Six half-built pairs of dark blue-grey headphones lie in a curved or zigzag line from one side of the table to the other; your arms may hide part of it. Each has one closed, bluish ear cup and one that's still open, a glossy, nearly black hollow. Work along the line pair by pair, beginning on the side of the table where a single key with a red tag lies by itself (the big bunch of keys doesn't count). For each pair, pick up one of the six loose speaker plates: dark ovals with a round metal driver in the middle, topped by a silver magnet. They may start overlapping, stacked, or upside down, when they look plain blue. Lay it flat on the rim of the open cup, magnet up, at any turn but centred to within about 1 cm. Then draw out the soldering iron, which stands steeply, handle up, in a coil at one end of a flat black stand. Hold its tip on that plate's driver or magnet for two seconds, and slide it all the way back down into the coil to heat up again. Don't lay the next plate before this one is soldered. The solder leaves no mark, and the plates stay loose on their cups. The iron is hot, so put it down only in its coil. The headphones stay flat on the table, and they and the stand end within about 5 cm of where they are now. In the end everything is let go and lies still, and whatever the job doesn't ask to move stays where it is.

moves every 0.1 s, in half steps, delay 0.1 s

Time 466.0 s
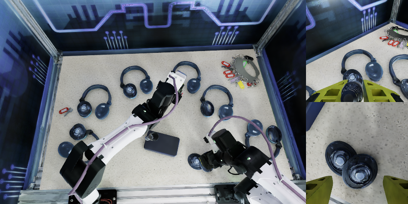C567 R552710277477596517590515542058 L519674350546534582585511449016

R513510469 L502516562519512472490
R513512475494502497500 L509508545519514474490
R512512477 L515504528516514478490
R512512477 L516498518514512477490
R512512477 L513494513512510479490
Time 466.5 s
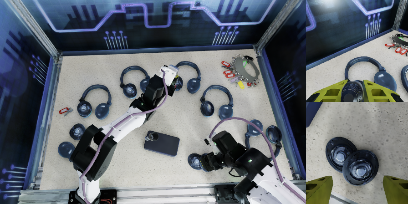C567 R552710275477596516590515542058 L517682363550525583584505447016

R510510481 L511492509510508481490
R505504488 L510494505510506485490
R503502494 L510496501507506487490
L510500497507506489490
L508502497505506490490
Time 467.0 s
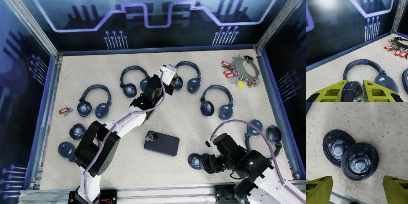C567 R554712272478596514590515541058 L517684365553521582584503445016

L506506497505504490490
L505508494503504492490
L505506494503504492490
L505504492503504492490
L505504492503504492490
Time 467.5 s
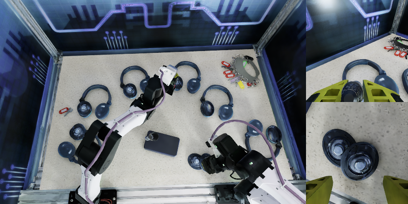C567 R554712272478596514590515541058 L517685365553521582584503445016

L505504492503504492490
L505504492503504492490
L505504492503504492490
L505502494503504494490
L504496496503502494490
L502492498
L502492500
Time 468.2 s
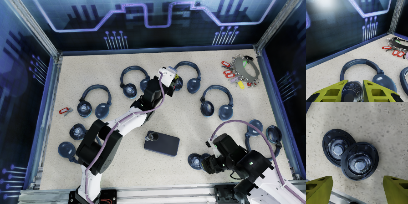C567 R554712272478596514590515541058 L518686365555519581583501444016

hold
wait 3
L498508500
L496512498498500504490
L496522498495500506490
L494526497493500505490
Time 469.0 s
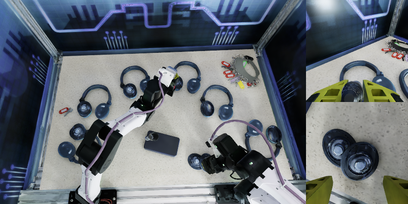C567 R554712272478596514590515541058 L518686364555518581583500444016

L494530497493500507490
L494528497493500507490
L494532497491500507490
L494534497491500507490
L492538497491500509490
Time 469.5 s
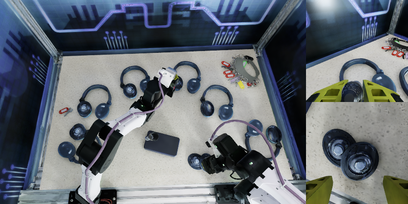C567 R554712272478596514590515541058 L518687364555519581583500444016

L492538497489500509490
L492536497489500509490
L494530497491500507490
L494526497493500507490
L494526497493500507490
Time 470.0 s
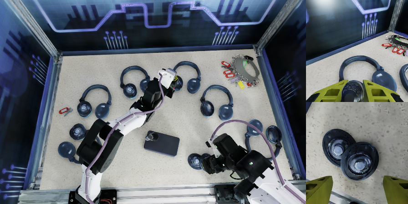C567 R554712272478596514590515541058 L517689364555521581583500444016

L494524497493500505490
L494522497493500505490
L494522499493500505490
L496516500495500506490
L498508500
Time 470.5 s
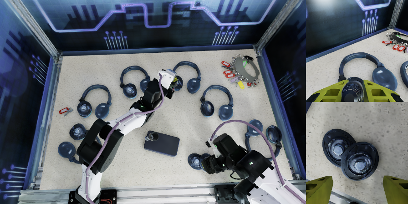C567 R554712272478596514590515541058 L517691364555524580583500444016

L498506500
L498506500
L498506500
L498506500
L498506500
L498506500
L498506500
L498506500
L498506500
L498504500
L500502500
L500500502500500500490
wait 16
L502490502502500498490
L502480504504500496490
L502472504509500495490
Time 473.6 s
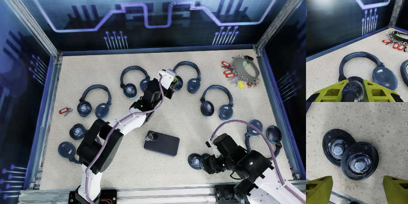C567 R554712272478596514590515541058 L517692364555524580582501443016

L503462506511500493490
L504462504511500491490
L504462504511500493490
L504464504511500493490
L504464504511500493490
L504462504511500493490
L504462504511500493490
L504458504511500493490
L504452504511500493490
L506442497509500495490
L507430489508500497490
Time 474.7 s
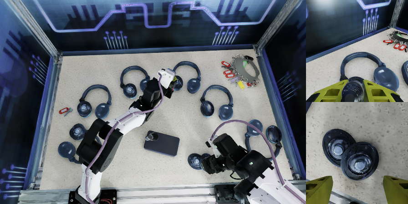C567 R554712272478596514590515541058 L516691364555524580582501443016

L506418466506498501490
L506400446504498504490
L502390426501496510490
L504388408501496514490
L501410414501496514490
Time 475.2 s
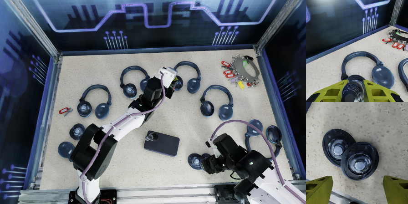C567 R554712272478596514590515541058 L516683360553529580583504444016

L493440411496494520490
L485464408491492525490
L485470398487492529490
L485460390489492527490
L481450391491492525490
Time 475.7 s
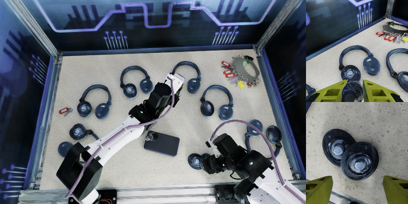C567 R554712272478596514590515541058 L518675344548540578582512444016

L479446395493490525490
L478452425496490518490
L477444427498488516490
L478438423498488516490
L479428407496488518490
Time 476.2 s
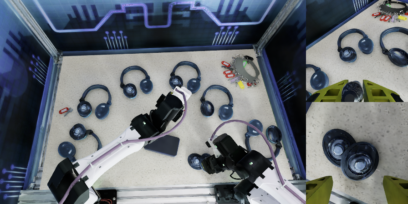C567 R554712272478596514590515541058 L517674328538554575579523443016

L482428426499490508490
L474430425499486508490
L466440422497484514490
L467438410494484517490
L468442398494486517490
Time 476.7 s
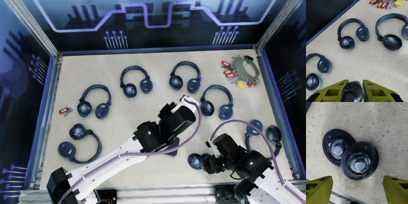C567 R554712272478596514590515541058 L518667314530562572576531442016

L460458403494484521490
L455478427494484519490
L452494441496484520490
L453508451496484518490
L460508462499486514490
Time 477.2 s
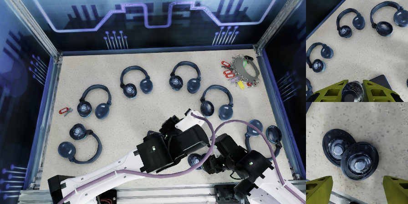C567 R554712272478596514590515541058 L516661299522569569573535442016

L467508472501488510490
L468508483503490506490
L471510485506492505490
L471516487506492505490
L473510489506494503490
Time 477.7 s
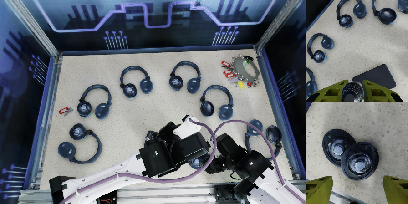C567 R554712272478596514590515541058 L513666295515572567572539443016

L475500491508494497490
L477494494509494495490
L478488496509494491490
L480482498511494489490
L482476498511494489490
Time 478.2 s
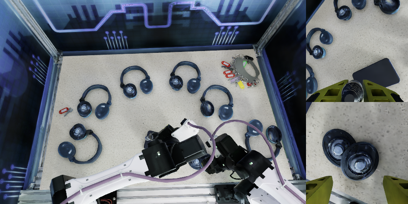C567 R554712272478596514590515541058 L511671295512574566570541442016

L484474496511494489490
L484472496511494491490
L482472498511494491490
L482472498511494491490
L482472498511494491490
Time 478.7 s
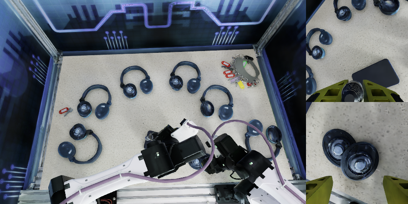C567 R554712272478596514590515541058 L511672295512574567571540442016

L484474498509494493490
L492482497507496495490
L498494498
L502504496
L502506498
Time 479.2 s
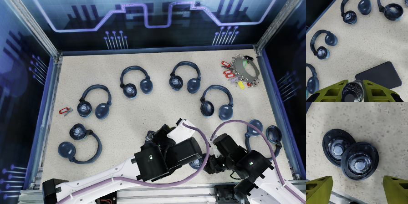C567 R554712272478596514590515541058 L509668295513570570574540446016

L502504498
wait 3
L504508502500502500490
L506512503502502498490
L504512502
L504502502
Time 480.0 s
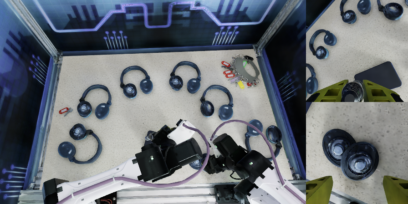C567 R554712272478596514590515541058 L509670294513570570574540446016

L504492502
L502490502
L500492500
L500492500
L500492500
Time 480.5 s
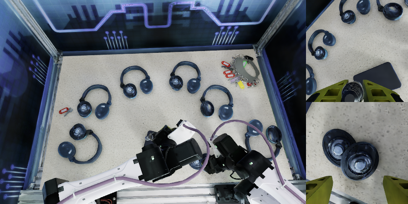C567 R554712272478596514590515541058 L509670295514569571574540446016

L498494500
L500494500
hold
hold
hold
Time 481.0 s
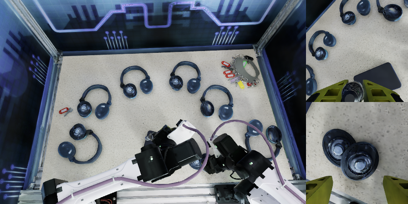C567 R554712272478596514590515541058 L509670295514569571574540446016

hold
R500508500502500500500 L498504502
R500516500504500502500 L496510502
R500530498508500503500 L490520503502500498490
R495538506514500505500 L483532504
R489540513515500506500 L483536506
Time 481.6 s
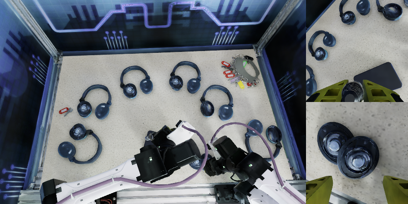C567 R555715270478597513590515541058 L508671294515569571574540446016

R486538521517502508500 L487534509
R483530526517502508500 L491526509
R485522529515504506500 L491522511
R485512531515504506500 L495510512
R487510529514504503500 L495506510
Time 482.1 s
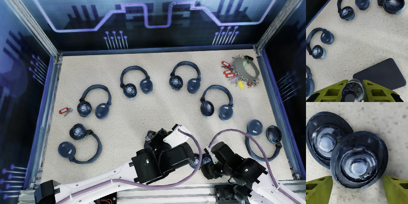C567 R554724268476596515589516543058 L506677294515568571573541445016

R489508525512504501500 L497504508
R492508523510504501500 L495506508
R494502521510504501500 L493506507
R498502520508506501500 L493506507
R498502518506506499500 L493508505
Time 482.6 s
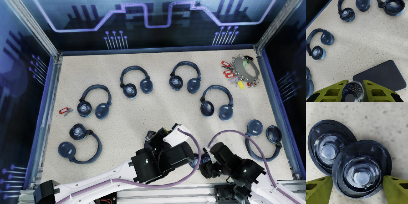C567 R553725270473595518588516544058 L506677295516568572574541446016

R498502518506504499500 L496510504
R499502514506504499500 L494516501
R499500510 L494520501
R499500506 L492524501
L494524501
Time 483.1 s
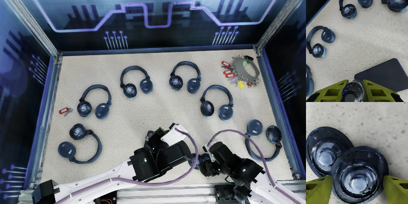C567 R553725272474594521589515543058 L504680295514568572574541447016

L494530503
L496530504
L498524502
L502520502498504496490
L502516502498504496490
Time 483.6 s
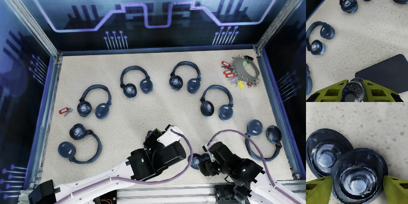C567 R553725272474594522589515542058 L501686296513568572574542447016

L502516500
L502518502
L502516502
L500516502
L500516502
